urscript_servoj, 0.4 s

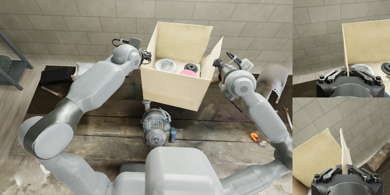R joints 62 29 -56 102 158 -12 79, 606 -301 538, 84 -6 -54, -34 -83 -44, 14. L joints 84 75 -66 -83 -163 33 -18, 649 44 541, 76 -25 -60, -30 -95 2, 6. Camera 12 37 1187, 50 1 -87, 3 -100 1
servoj([1.0891, 0.5067, -0.9721, 1.7775, 2.7592, -0.2180, 1.3839]) # right
rq_move(215) # right
servoj([1.4650, 1.3040, -1.1525, -1.4508, -2.8519, 0.5718, -0.3096]) # left
rq_move(237) # left

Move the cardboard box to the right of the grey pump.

servoj([1.1349, 0.3930, -1.0027, 1.7705, 2.7644, -0.3086, 1.3740]) # right
rq_move(255) # right
servoj([1.5683, 1.3559, -1.3086, -1.3664, -2.8636, 0.5835, -0.4068]) # left
rq_move(255) # left
